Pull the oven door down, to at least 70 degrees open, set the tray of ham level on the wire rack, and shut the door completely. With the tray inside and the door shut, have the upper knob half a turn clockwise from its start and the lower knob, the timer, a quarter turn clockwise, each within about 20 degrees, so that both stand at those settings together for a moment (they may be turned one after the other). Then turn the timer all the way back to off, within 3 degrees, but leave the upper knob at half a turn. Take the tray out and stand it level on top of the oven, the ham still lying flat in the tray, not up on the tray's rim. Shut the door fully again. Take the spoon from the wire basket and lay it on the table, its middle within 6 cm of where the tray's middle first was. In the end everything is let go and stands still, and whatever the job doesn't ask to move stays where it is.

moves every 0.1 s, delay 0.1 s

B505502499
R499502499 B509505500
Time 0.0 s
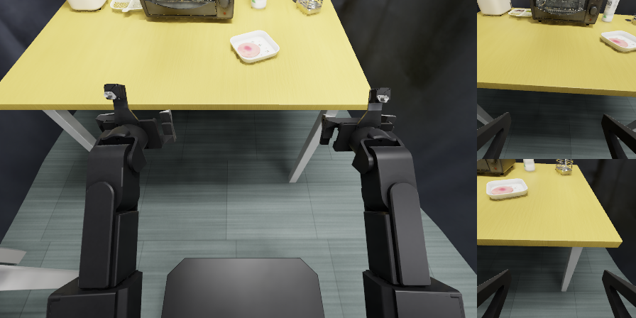C560 R568598339501538592600497501099e579607223 L450595338498537593600497504099e442608222

R499502499 B513507500
B517509500
B518509500
B519509500
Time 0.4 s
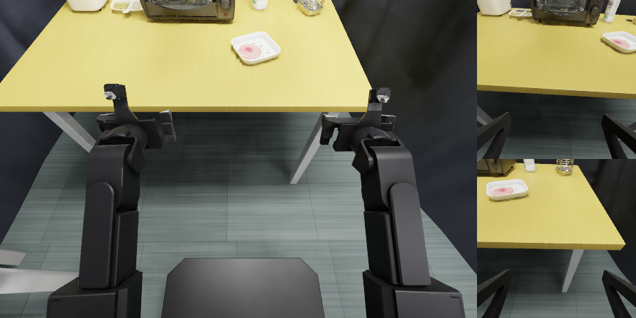C560 R562601335502538592600497500099e572610218 L444598335499537593600497503099e435611219

B519509500
B519510500
B519510500
B518510500
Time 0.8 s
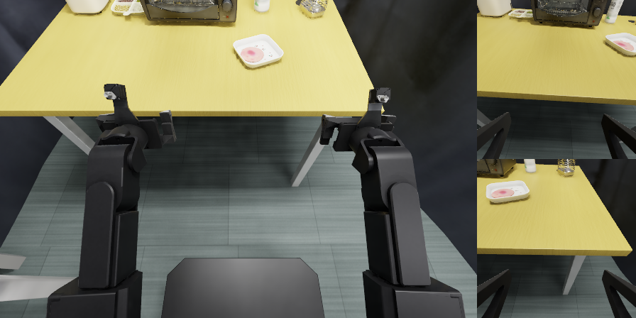C560 R565599335500538592600497501099e577609218 L448597333497537593600497504099e441609216

B518510500
B518510500
B518509500
B519509500
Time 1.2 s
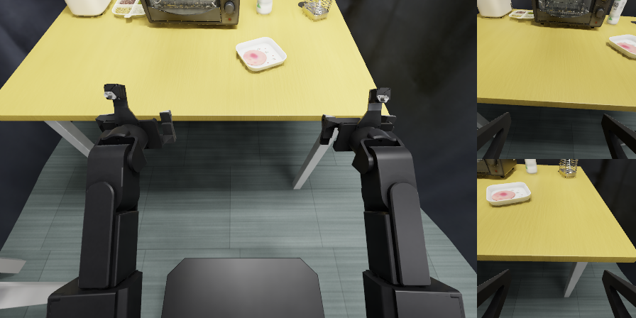C559 R564597338501538592600497500099e574607222 L446594337498537593600497503099e438607221

B519509500
B519510500
B519510500
B518510500
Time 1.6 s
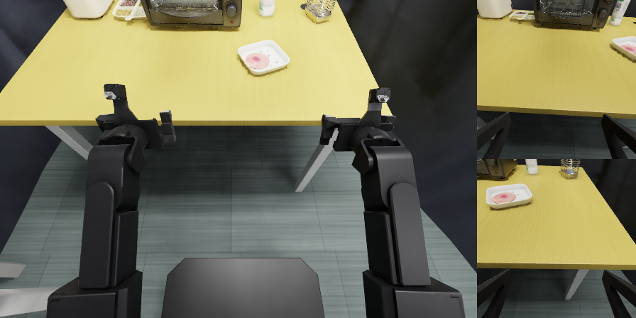C560 R566598340500538592600497502099e578608223 L448596338497537593600497505099e442608221

B518510500
B518510500
B518510500
B519510500
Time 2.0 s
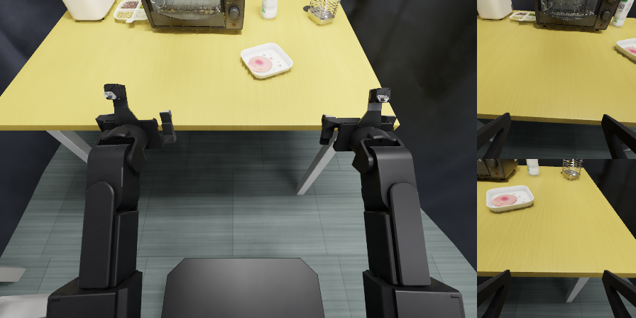C560 R566602338501538592600497500099e577611221 L449599337498537593600497504099e441611220

B519509500
B519509500
B519509500
B518510500
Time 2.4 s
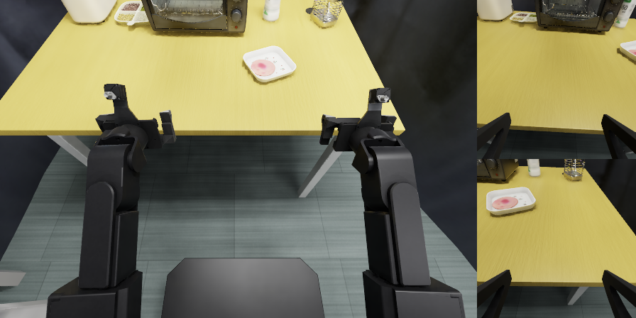C560 R565596339500538592600497501099e577606222 L447594336497537593600497504099e441606220

B518510500
B518510500
B518510500
B518509500
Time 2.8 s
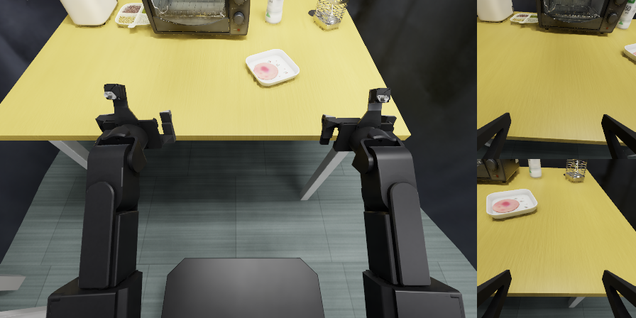C560 R569598343501538592600497500099e580608226 L451596342498537593600497503099e443608226

B519509500
B519509500
B519510500
B519510500
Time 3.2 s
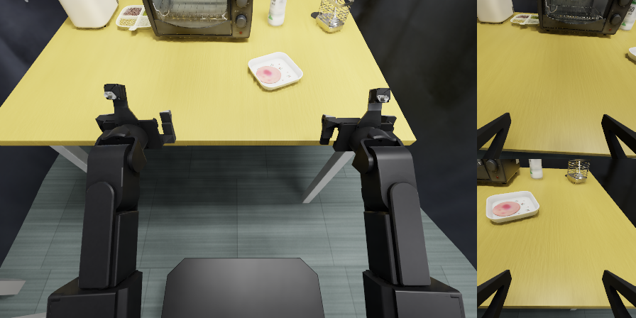C560 R567601337501538592600497500099e578610220 L450598336498537593600497503099e442611219

B518510500
B518510500
B518510500
B518510500
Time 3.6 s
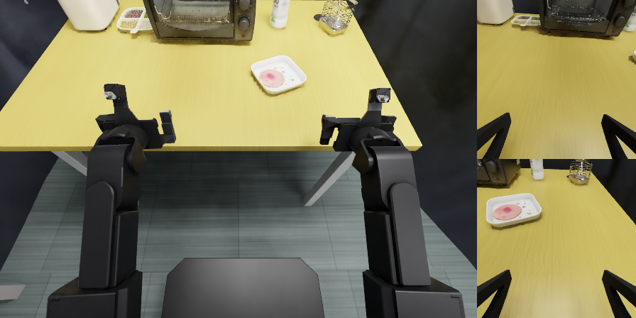C560 R566599338501538592600497500099e576608221 L448596338498537593600497503099e440609221

B519509500
B519509500
B519509500
B519510500
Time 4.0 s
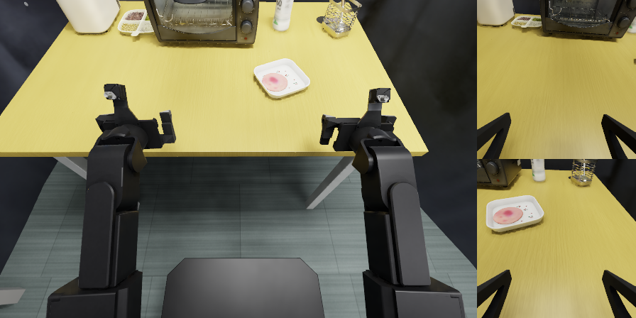C560 R564600338501538592600497501099e575609221 L446597336498537593600497504099e439610220

B518510500
B518510500
B518510500
B518509500
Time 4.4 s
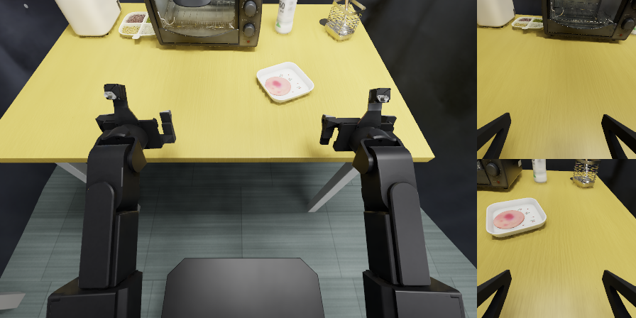C560 R560599338501538592600497500099e571609221 L443597337498537593600497503099e434609221

B518509500
B519509500
B519510500
B519510500
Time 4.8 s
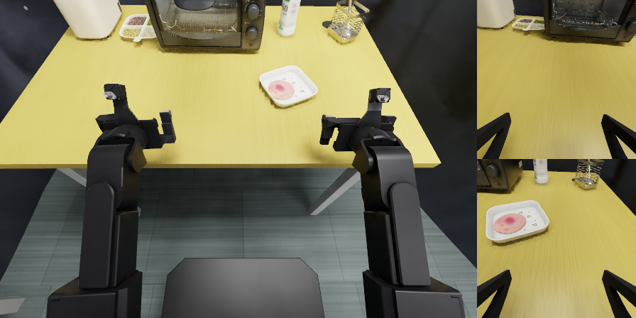C560 R567597337501538592600497500099e577606220 L449594337498537593600497503099e441607220

B519510500
B518510500
B518510500
B518510500
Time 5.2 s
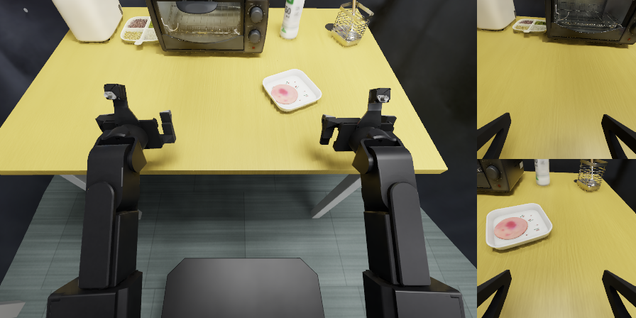C560 R564597338501538592600497501099e576607222 L447595337498537593600497504099e440607220

B518509500
B519509500
B519509500
B519510500
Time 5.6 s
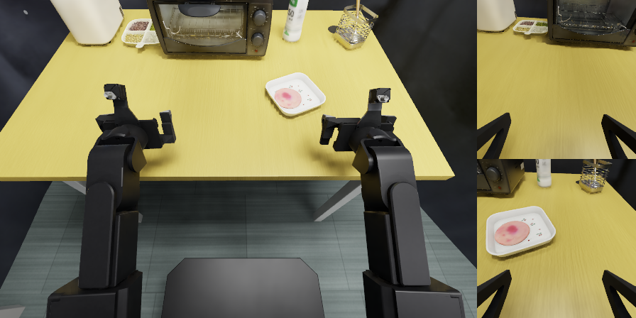C560 R568598333502538592600497499099e577607216 L450595333499537593600497502099e441607217

B518510500
B518510500
B518510500
B518510500
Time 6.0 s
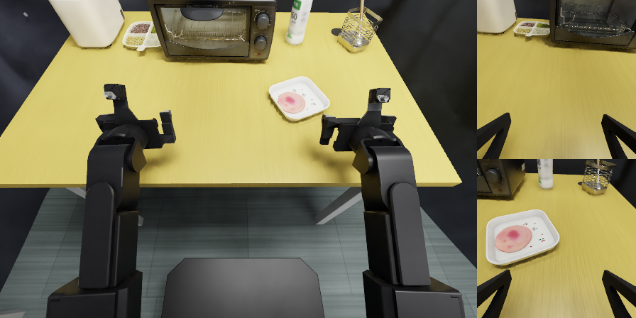C560 R565598340501538592600497500099e576607223 L448595339498537593600497503099e440607223

B519509500
B519509500
B519509500
B519510500
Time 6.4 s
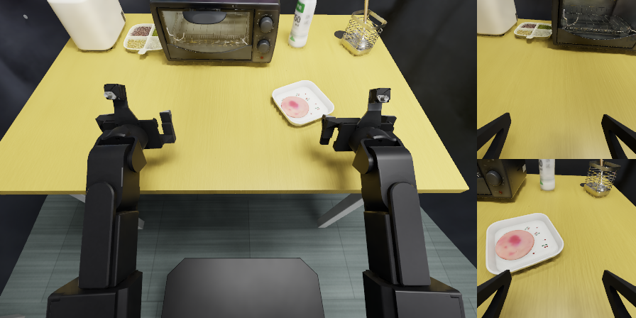C560 R566598339501538592600497500099e577607222 L449595338498537593600497503099e441607222

B518510500
B518510500
B518510500
B518510500
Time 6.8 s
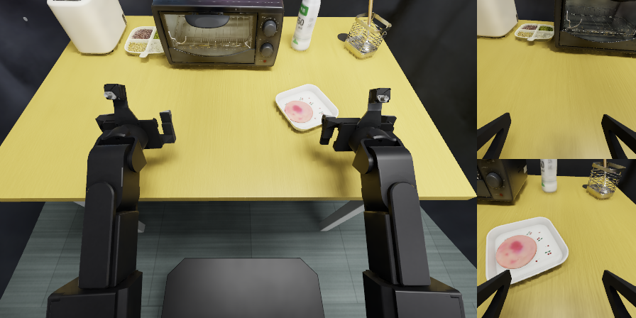C560 R564598339501538592600497500099e574607222 L447595338498537593600497503099e438608222

B518509500
B519509500
B519509500
B519510500
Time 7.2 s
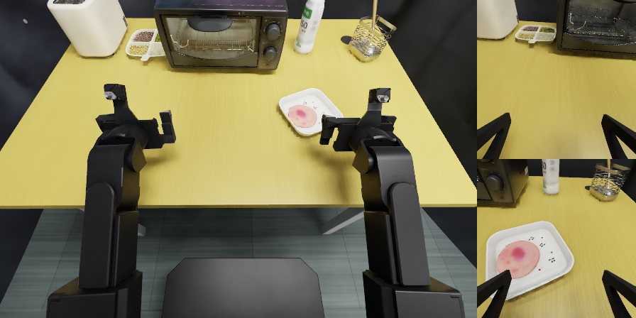C560 R565600341501538592600497501099e576609224 L448597340498537593600497504099e440610223

B519510500
B518510500
B518510500
B518510500
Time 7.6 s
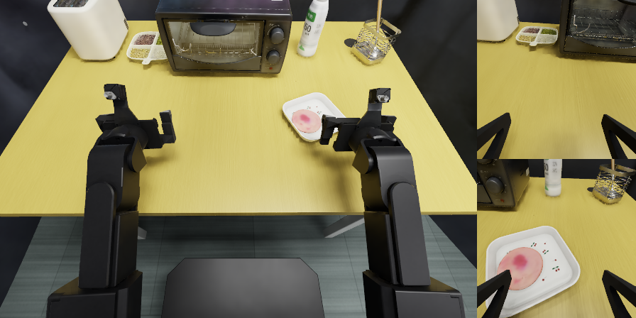C561 R564601338502538592600497499099e574610222 L446598338499537593600497503099e438611222

B518510500
B519509500
B519509500
B519509500
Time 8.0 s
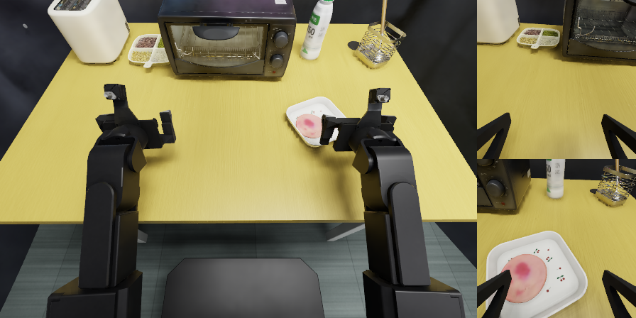C560 R564596336502538592600497499099e573606219 L446594337499537593600497502099e437606221

B519510500
B518510500
B518510500
B518510500
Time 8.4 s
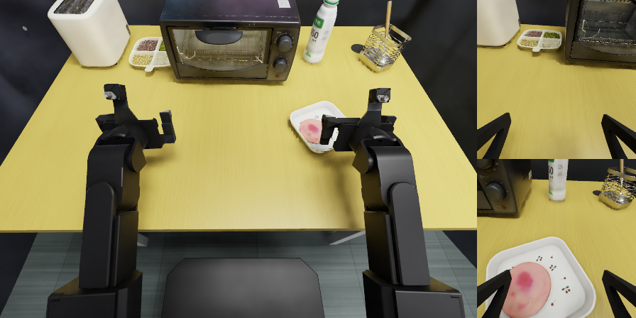C560 R564599337501538592600497500099e575609220 L446596336498537593600497504099e439609220

B518509500
B519509500
B519509500
B519510500
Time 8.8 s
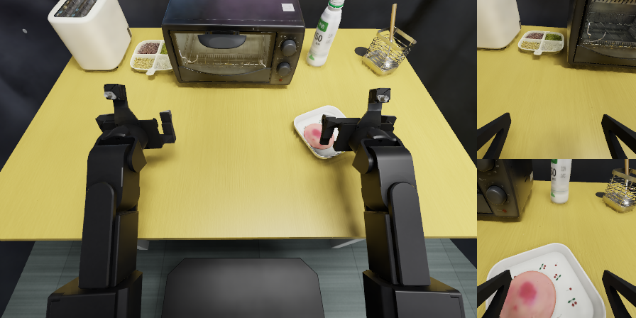C560 R566601338502538592600497500099e576611221 L448599337499537593600497503099e440611221

B518510500
B518510500
B518510500
B518510500
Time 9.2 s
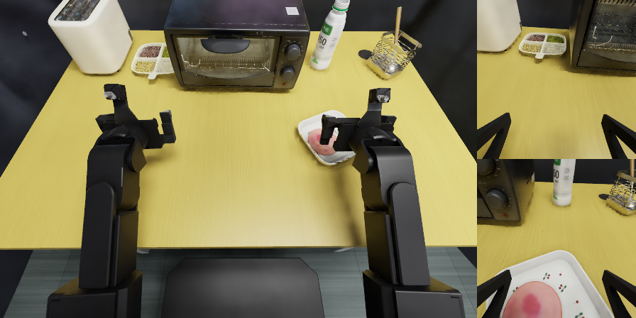C560 R564596339501538592600497500099e575605222 L447593338498537593600497504099e439606222

B519510500
B519510500
B519509500
B519509500
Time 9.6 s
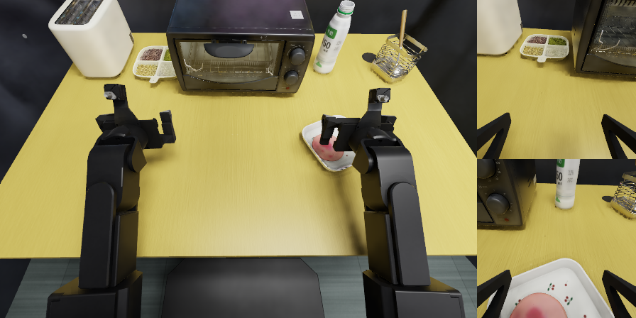C561 R564599336500538592600497501099e575608219 L446596334497537593600497504099e439609218

B518509500
B518510500
B518510500
B518510500
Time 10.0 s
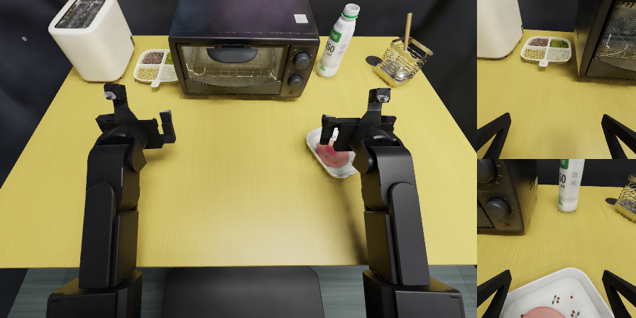C560 R563600337501538592600497500099e574609220 L446597336498537593600497503099e438610220

B514507500
B510505500
B505503500
hold
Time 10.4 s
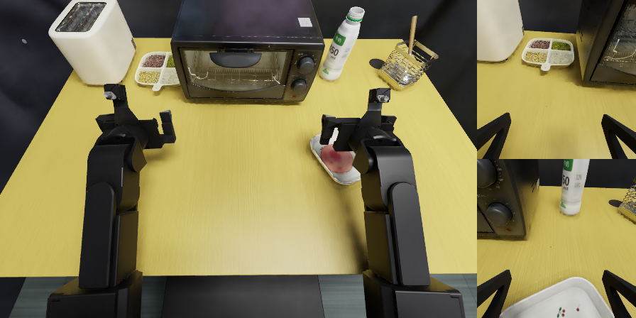C559 R563596342501538592600497500099e574605225 L446593341498537593600497504099e438606224

hold
hold
R502497494498494495500 L508493501498507504493
R503494489497488490500 L516486502496513509493
R510489485498486485500 L518476505497516511488
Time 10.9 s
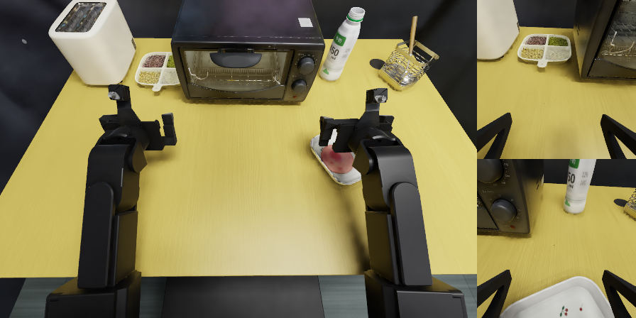C559 R563596341497540591600494506099e577604225 L448594340502541591600500498094e436605226

R508490482498485485500 L518470507499517511492
R504492482497485486500 L519472506499517511488
R504492483497485486500 L518477504498516511492
R504491483497484487500 L520476504498516511488
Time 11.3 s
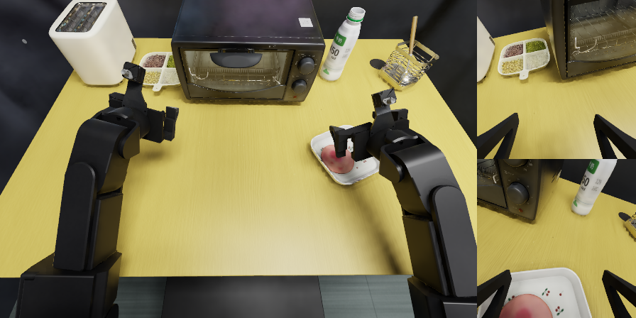C559 R566593335487545588593476526099e594598223 L455587342516548586596514474079e425602235

R505492482496485486500 L520476504498517511493
R505494483496485485500 L520476506498517511490
R503494483497484486500 L518479506497516511493
R503496483497484486500 L520482507497516511490
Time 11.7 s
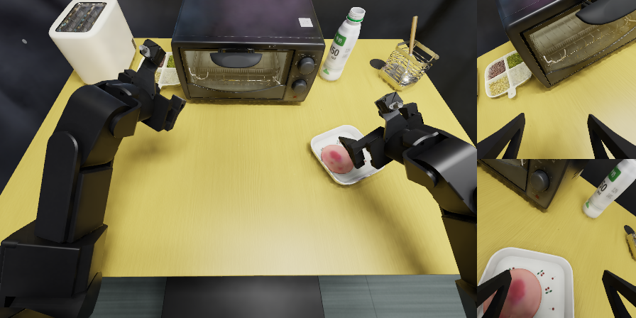C559 R567591330478553582580462546099e609589223 L463579342528556578584524452066e417596248

R504498483496485487500 L519485508497515511494
R502501483496485487491 L519489510495515511493
R503502484496485486491 L520490511495516511500e482467543
R503503484496484486489 L520491512496516511494e481462544
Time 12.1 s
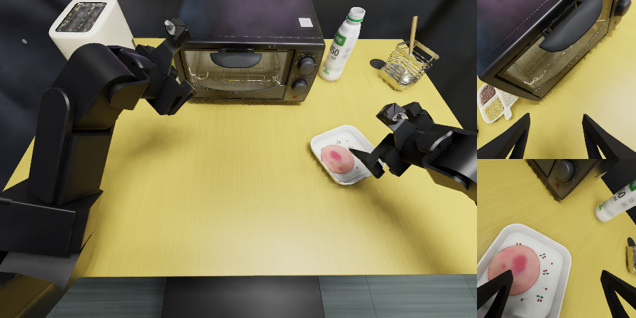C559 R569591324473562574561452563093e621578224 L473573344537564567566532432055e413588264

R503502485497484486494 L517494512496515514500
R503504486497484487489 L521496513495515512500
R502504487497484487492 L524496514494515511500e496459543
R504504490497485486487 L526498515494515510500e498454543
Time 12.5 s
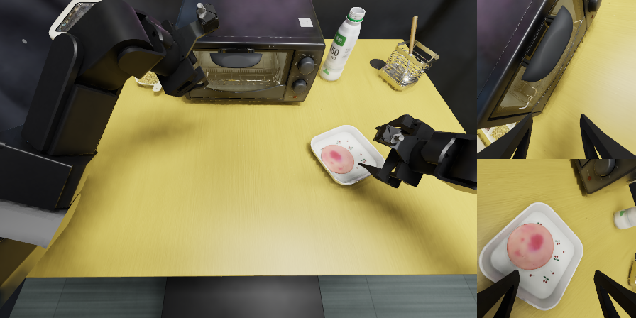C559 R570594317469571563536447577079e630568226 L481570348540574554543536417051e409575280

R505505491497485486492 L522499516496515513500
R505506491497485486487 L519501517495514512500
R506508490497486486492 L525502516494514511500e515456537
R506507491498487488486 L528500514494514510500e516452536
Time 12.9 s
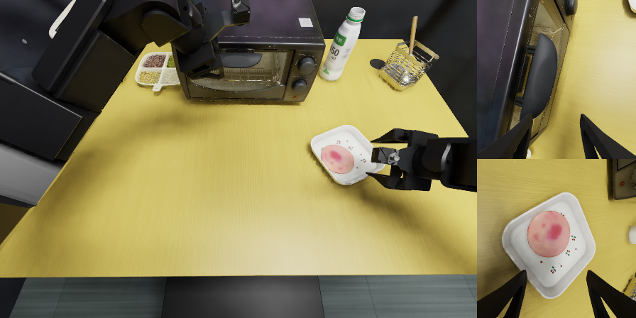C559 R571597313471580553508447584062e635560230 L491569352539583540518535408051e411559295

R505506492498489490492 L517499514496512511500
R505504494498491491495 L514500513496508507500
R503500498499494495500 L510503507497504504500e507473513
R504501497499493493492 L505503503e498475508
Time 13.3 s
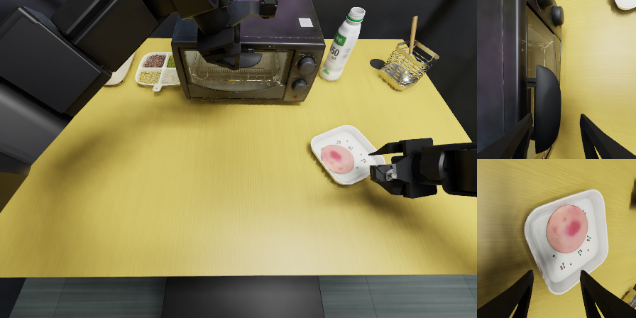C559 R573600309474585546490450586050e636557233 L499568356536589529500532405051e417546305

R505504495499491491492 L496499502
R504503494499491492495 L494498503
R502500496499495495500 L497501500e493484501
R502499497499494495491 L498501500e493480502
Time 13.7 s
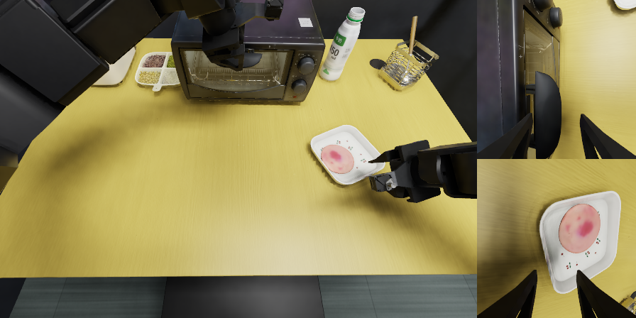C559 R574602307478588542477454586042e637555236 L500569357535589528499531405051e417540307

R501500496499492494491 L493499502
R503501496500492492495 L499497501
R502501494499492493500 L502500499
R500499496500494496500 L503499499e497484502
